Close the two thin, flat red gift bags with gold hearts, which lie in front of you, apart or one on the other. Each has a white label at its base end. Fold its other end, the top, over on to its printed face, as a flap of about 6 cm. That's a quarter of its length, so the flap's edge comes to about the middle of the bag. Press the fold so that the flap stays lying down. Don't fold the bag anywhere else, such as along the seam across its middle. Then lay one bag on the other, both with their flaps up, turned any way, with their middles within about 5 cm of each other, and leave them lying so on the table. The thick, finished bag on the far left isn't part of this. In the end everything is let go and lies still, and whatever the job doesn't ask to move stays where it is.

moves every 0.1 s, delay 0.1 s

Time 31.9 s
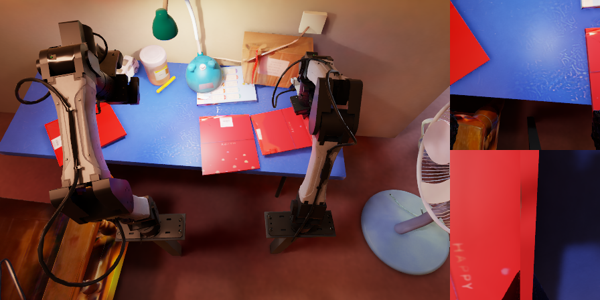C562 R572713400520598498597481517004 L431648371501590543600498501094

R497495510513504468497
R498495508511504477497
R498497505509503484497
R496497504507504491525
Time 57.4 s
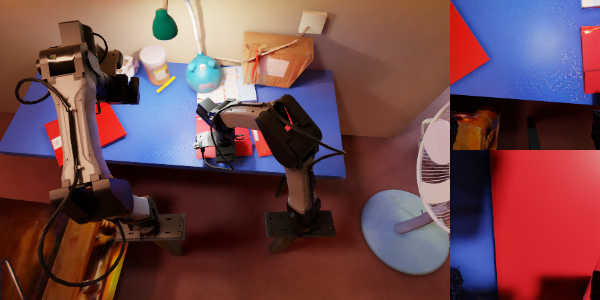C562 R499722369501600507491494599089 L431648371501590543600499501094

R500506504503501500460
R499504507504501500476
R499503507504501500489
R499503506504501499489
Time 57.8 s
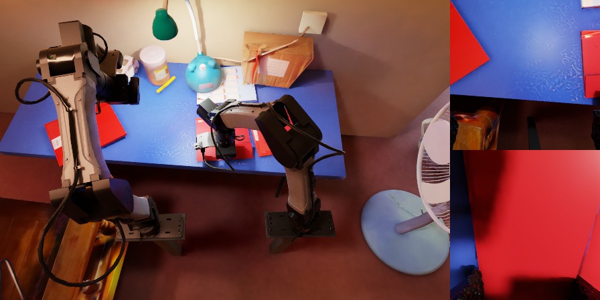C562 R500722369501600506491494599058 L431648371501590543600499501094

R499503506504501499489
R502487502504500498490
R506471499504500496490
R526459505506497498490
R547448510507494500490
R564451517509493502490
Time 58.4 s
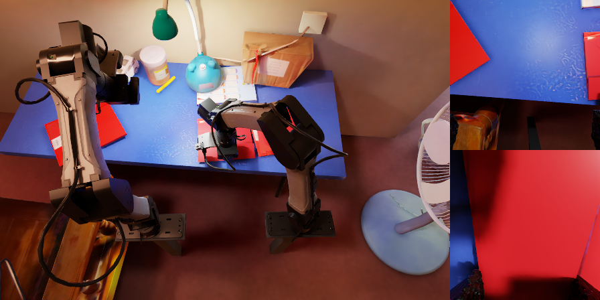C562 R503719368503600506490494599058 L431648371501590543600499501094

R576462520509493502490
R579479516507493501490
R578489514506493500490
R566493514507494501490
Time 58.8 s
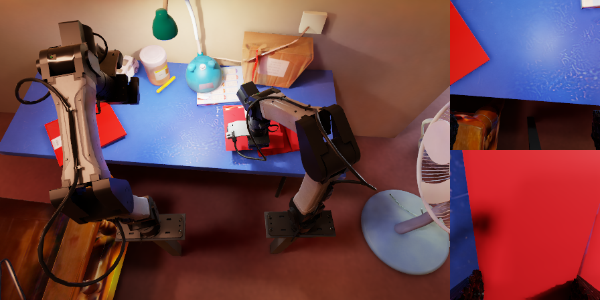C562 R530711374502599510493490599058 L431648371501590543600499501094

R553494516509495502490
R534495517510496503490
R523495517510498503490
R510499516507498503490
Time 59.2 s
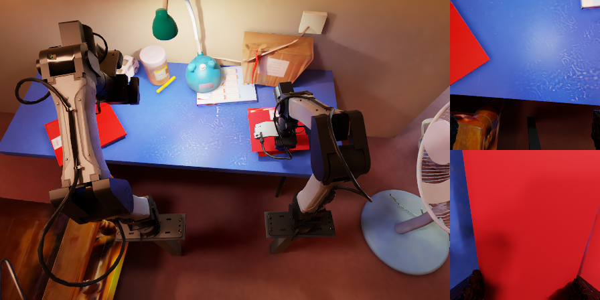C562 R549714374503600508495492600058 L431648371501590543600499501094

R502503513504499502490
R498502512504499502490
R497500511504499502490
R497495512505499502490
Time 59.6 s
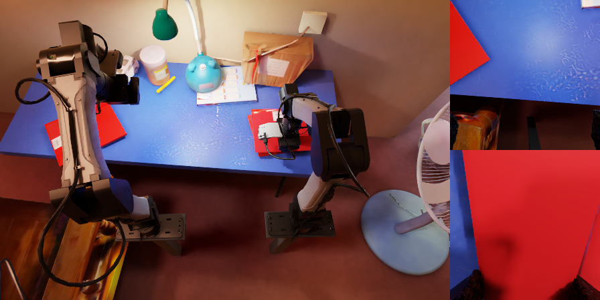C562 R552717374503600507495493600058 L431648371501590543600499501094

R497493512506499502490
R497494512506499502490
R497493512506499502490
R498494510505499502490
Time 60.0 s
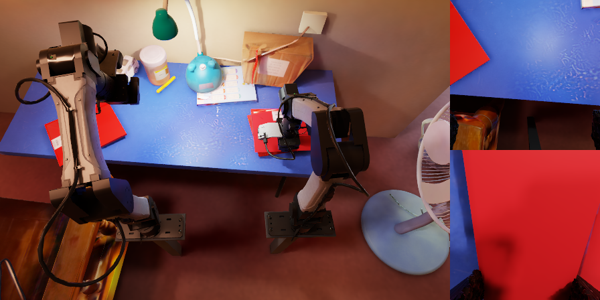C562 R551717375502600508495492600058 L431648371501590543600499501094

R499494508504499501490
R499494506503500501490
R500494505
R500494504
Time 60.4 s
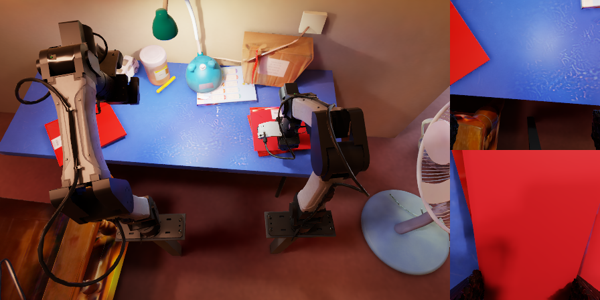C562 R551717376501600509494491599058 L431648371501590543600499501094

R500495504
R500495504
R500496504
R500497503
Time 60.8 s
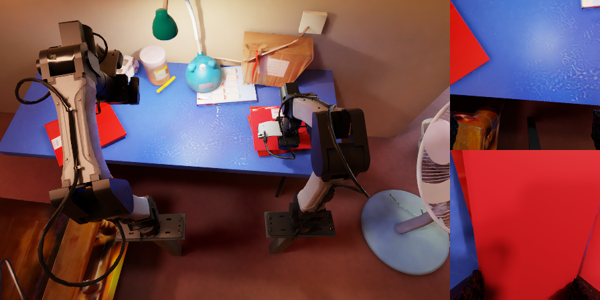C562 R551716377501599510494490599058 L431648371501590543600499501094

R500498503
hold
hold
hold
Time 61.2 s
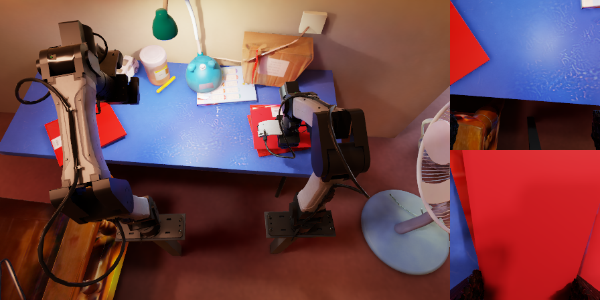C562 R551716377501599511494489599058 L431648371501590543600499501094

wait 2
R500505498496500499490
R500510496493500499490
R500513496492500499490
R501518493490500499490
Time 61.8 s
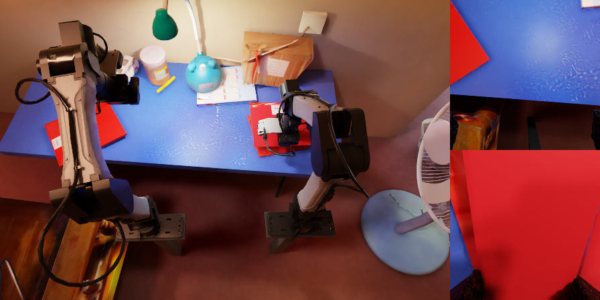C562 R551715379500599513494488599058 L431648371501590543600499501094

R501517490490500499490
R501514491492500499490
R501511490493500499490
R501510489493500499490
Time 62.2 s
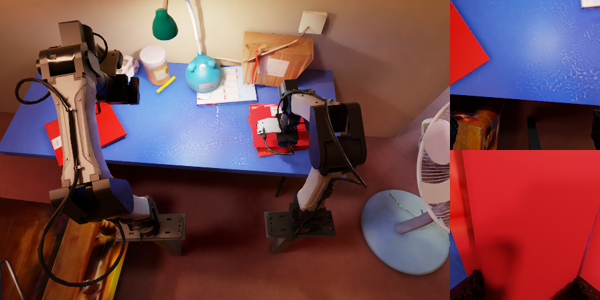C562 R550717380501600510494491599058 L431648371501590543600499501094

R501510487492500499520
R501510484491500499520
R499501475487499501526
R497492467483498502513
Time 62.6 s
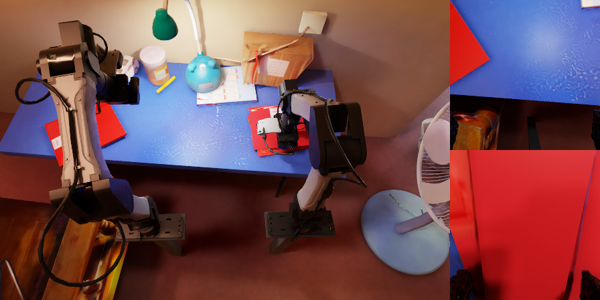C562 R550717380501600509494491599079 L431648371501590543600499501094

R493463468482497510511
R490436471483496517506
R492416483487498520500
R492411488490498521500
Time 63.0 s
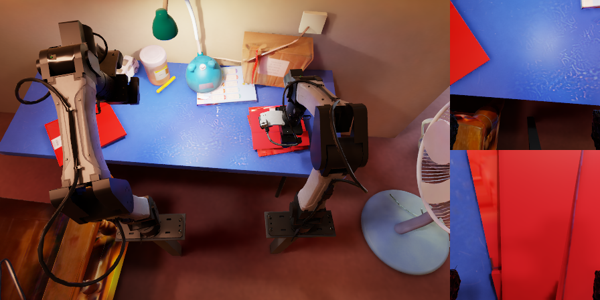C562 R550704379492600502494497600093 L431648371501590543600499501094

R492426489490498518500
R493442490489497516500
R495466493490497511500
R498483499491498508500
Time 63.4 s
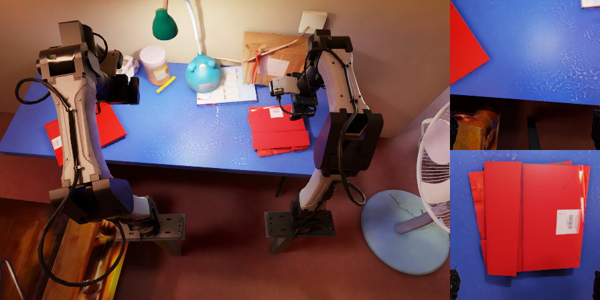C562 R550675386477597510495488599093 L431648371501590543600499501094

R497499494490499505500
R496506491490499504500
R495511488490499503500
R495511489490499503500
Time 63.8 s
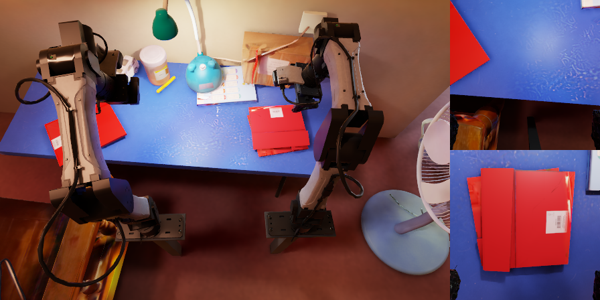C562 R551670388474596510495488599093 L431648371501590543600499501094

R496511490491499502500
R496511490491499502500
R497510492492499502500
R497507494495499501500
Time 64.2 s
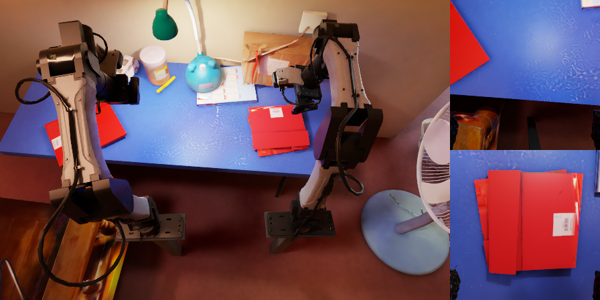C562 R550671387473596506495493600093 L431648371501590543600499501094

R498504496497499501500
R498502497
R499502498
R499502499
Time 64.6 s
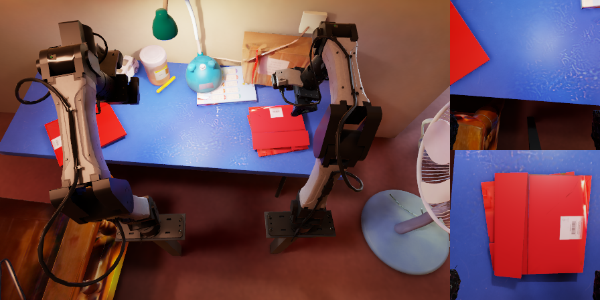C562 R550672386472596503495496600093 L431648371501590543600499501094

hold
hold
hold
hold
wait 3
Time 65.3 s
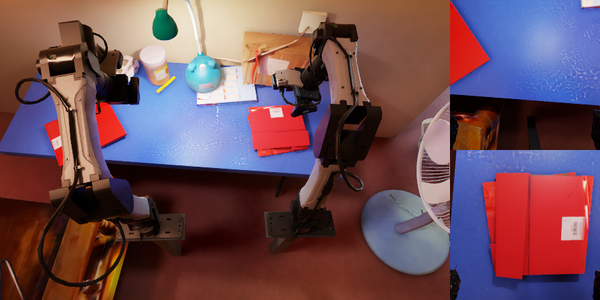C562 R550672385472596502494496600093 L431648371501590543600499501094

hold
hold
hold
hold
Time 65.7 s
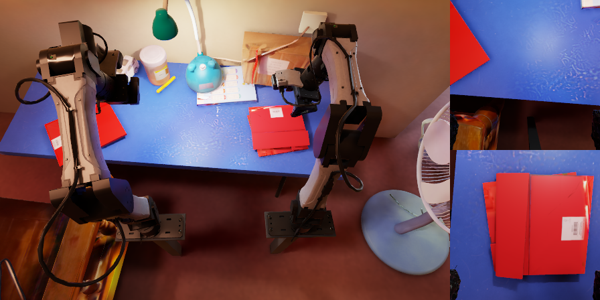C562 R550672385472596502494496600093 L431648371501590543600499501094

hold
hold
hold
hold
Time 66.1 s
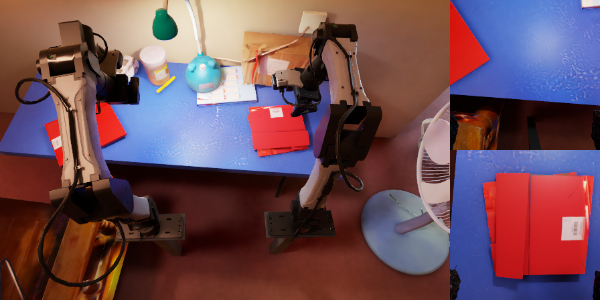C562 R550672385472596502494496600093 L431648371501590543600499501094

hold
hold
hold
hold
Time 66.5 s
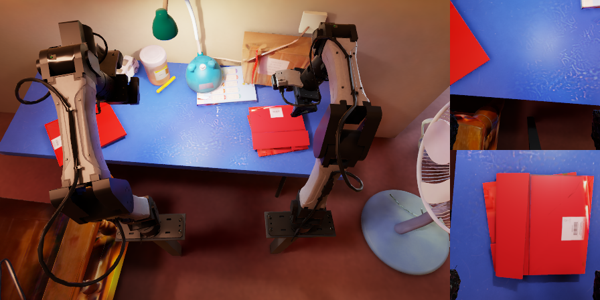C562 R550672385472596502494496600093 L431648371501590543600499501094

done
